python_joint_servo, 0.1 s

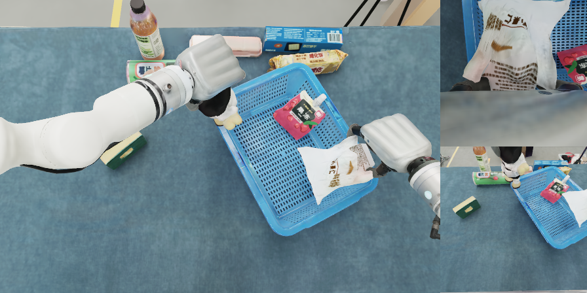R joints 31 -48 3 -117 -64 48 -26, 337 -300 173, -10 24 -96, 91 42 1, 53, tips -12 90 126, -27 139 144, -30 80 95, -44 83 74, -59 83 63. L joints -89 -59 -16 -106 1 25 78, 431 2 266, -1 3 -100, 59 -80 -3, 64, tips -1 86 130, 13 145 148, 25 82 91, 38 85 75, 54 87 61. Camera 167 -4 841, 27 -2 -96, 0 -100 2
right.servo_j([0.542, -0.838, 0.044, -2.044, -1.118, 0.844, -0.459])
right.gripper.move(0.053)
right.move_thumb(-0.012, 0.090, 0.126)
right.move_index(-0.027, 0.139, 0.144)
right.move_middle(-0.030, 0.080, 0.095)
right.move_ring(-0.044, 0.083, 0.074)
right.move_little(-0.059, 0.083, 0.063)
left.servo_j([-1.549, -1.026, -0.284, -1.850, 0.023, 0.436, 1.359])
left.gripper.move(0.064)
left.move_thumb(-0.001, 0.086, 0.130)
left.move_index(0.013, 0.145, 0.148)
left.move_middle(0.025, 0.082, 0.091)
left.move_ring(0.038, 0.085, 0.075)
left.move_little(0.054, 0.087, 0.061)

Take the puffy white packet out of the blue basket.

right.servo_j([0.494, -0.767, 0.040, -2.050, -1.162, 0.844, -0.391])
right.gripper.move(0.003)
left.servo_j([-1.434, -0.997, -0.324, -1.850, 0.122, 0.385, 1.349])
left.gripper.move(0.019)
